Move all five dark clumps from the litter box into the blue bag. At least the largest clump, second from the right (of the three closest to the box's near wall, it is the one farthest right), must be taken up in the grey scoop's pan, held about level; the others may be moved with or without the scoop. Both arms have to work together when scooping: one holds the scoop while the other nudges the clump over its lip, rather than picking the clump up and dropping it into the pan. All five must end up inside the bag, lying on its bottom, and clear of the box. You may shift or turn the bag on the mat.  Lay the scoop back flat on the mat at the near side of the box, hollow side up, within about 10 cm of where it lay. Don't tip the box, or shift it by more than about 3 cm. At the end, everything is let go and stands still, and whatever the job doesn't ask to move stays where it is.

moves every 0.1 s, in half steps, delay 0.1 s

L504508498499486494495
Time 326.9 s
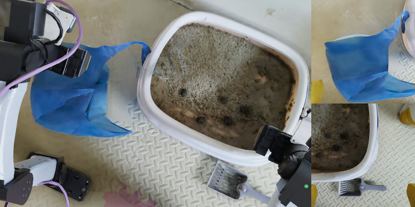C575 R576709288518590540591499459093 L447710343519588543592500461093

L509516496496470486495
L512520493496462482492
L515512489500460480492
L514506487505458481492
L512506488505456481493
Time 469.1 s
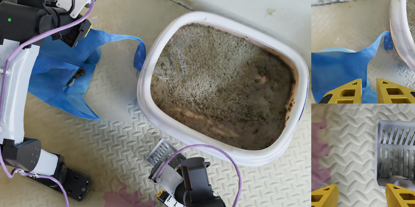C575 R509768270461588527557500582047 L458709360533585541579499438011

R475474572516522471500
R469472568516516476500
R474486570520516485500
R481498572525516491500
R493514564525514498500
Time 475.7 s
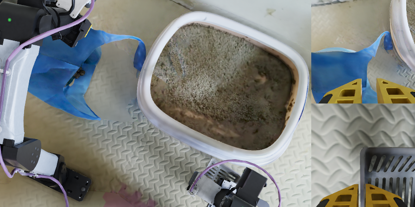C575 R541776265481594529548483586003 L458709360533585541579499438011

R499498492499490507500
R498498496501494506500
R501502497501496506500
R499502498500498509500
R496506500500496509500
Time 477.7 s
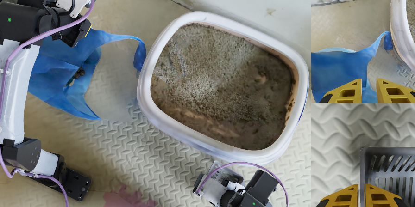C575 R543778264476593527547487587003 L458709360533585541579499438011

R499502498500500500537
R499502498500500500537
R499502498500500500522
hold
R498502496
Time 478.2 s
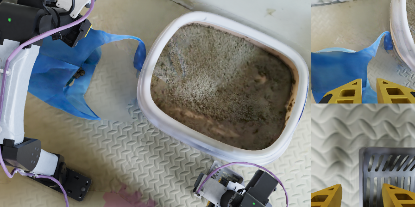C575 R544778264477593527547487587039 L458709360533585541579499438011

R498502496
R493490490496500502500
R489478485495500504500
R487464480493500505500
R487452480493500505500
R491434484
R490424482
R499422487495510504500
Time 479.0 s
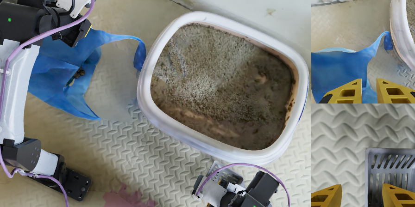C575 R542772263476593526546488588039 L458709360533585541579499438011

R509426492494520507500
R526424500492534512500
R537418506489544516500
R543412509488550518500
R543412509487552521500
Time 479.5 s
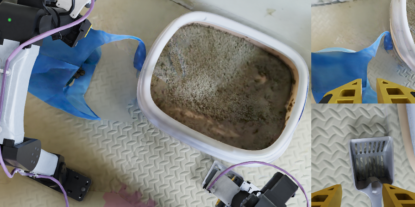C575 R550755265480593531562487578039 L458709360533585541579499438011

R541412508487554521500
R541414508487552521500
R536420508490546517500
R536430508494540516500
R518456501495528513500
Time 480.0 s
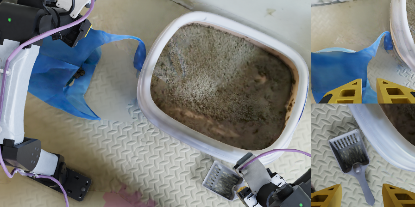C575 R561741269482593533580494560039 L458709360533585541579499438011

R503476497494518511500
R490488493493512510500
R491490495495508509500
R494490496496508506500
R497490497496506506500
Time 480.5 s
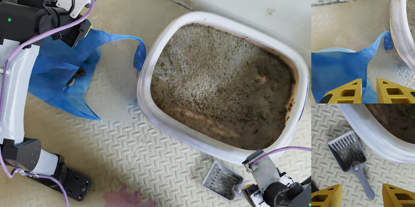C575 R563738269482592534584497553039 L458709360533585541579499438011

R497490497497506503500
R497494499
hold
hold
hold
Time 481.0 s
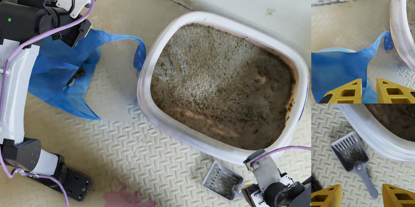C575 R562737269481593533586500551039 L458709360533585541579499438011

hold
hold
R502500499502498499540 L500500500500500500540
R502500499502498499540 L500500500500500500540
R500500500502498499534 L500500500500500500540
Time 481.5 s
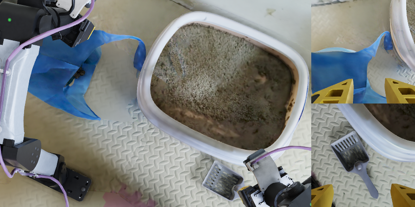C575 R562737269481593533586500550068 L458709360533585541579499438039

R500500500500498500514 L500500500500500500540
R500500500500498500508 L500500500500500500534
L500500500500500500514
hold
hold
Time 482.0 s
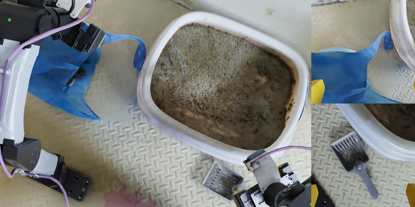C575 R562737269481593533586500551092 L458709360533585541579499438092

hold
hold
hold
hold
hold
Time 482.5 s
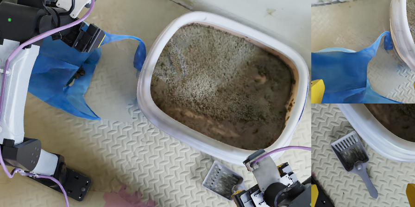C575 R562737269481593533586500551092 L458709360533585541579499438092

hold
hold
hold
hold
hold
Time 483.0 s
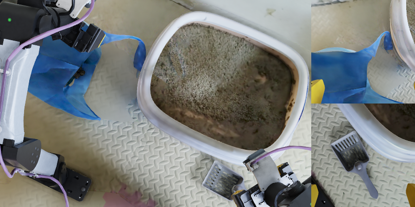C575 R562737269480593532586500551092 L458709360533585541579499438092

hold
hold
hold
hold
hold
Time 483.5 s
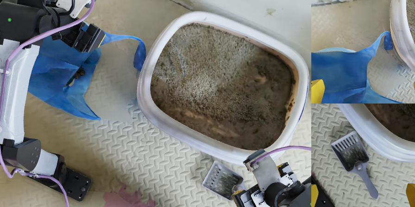C575 R562737269480593532586500551092 L458709360533585541579499438092

done
